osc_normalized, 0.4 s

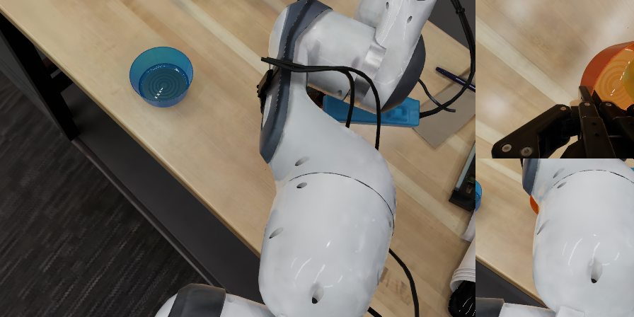R 669 208 114, -9 11 -99, -60 79 14, 4. Camera 204 39 1002, 31 25 -92, 62 -78 0

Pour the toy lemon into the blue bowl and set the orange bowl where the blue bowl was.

[0.004, 0.696, 0.145, -0.338, -0.296, 0.166, 1.00]
